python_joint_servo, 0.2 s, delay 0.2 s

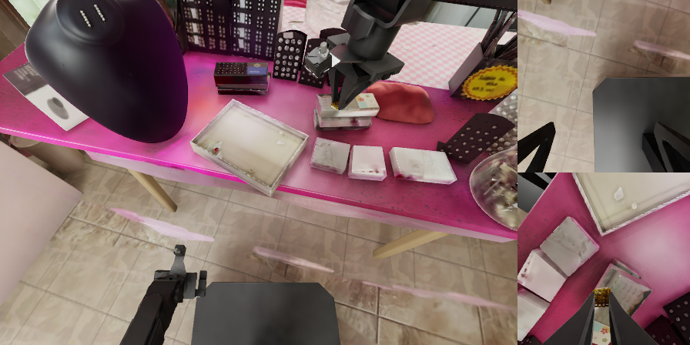R joints -90 32 97 -85 -76 68 66, 530 -118 90, -9 11 -99, 85 52 -2, 13. L joints -19 -7 0 70 6 -2 -35, 284 250 -398, 27 0 -96, -1 -100 0, 99. Torso joints 11. Base. Camera 217 26 381, 50 0 -87, 0 -100 0
right.servo_j([-1.573, 0.554, 1.698, -1.483, -1.332, 1.179, 1.144])
right.gripper.move(0.013)
left.servo_j([-0.336, -0.115, -0.004, 1.220, 0.100, -0.042, -0.616])
left.gripper.move(0.099)
torso.move(0.011)
base.move(0.000, 0.000, 0.000)

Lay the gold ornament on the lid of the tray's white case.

right.servo_j([-1.557, 0.574, 1.668, -1.366, -1.263, 1.255, 1.105])
right.gripper.move(0.008)
